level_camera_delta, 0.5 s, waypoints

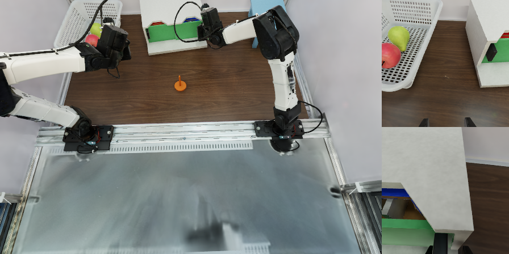R 63 670 812, -19 52 83, 98 1 22, 23. L -296 575 600, -15 51 85, 99 2 16, 30. Camera 746, 0 92 39, 100 0 0

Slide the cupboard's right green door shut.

R505471466500505498507 L500500500500500500501
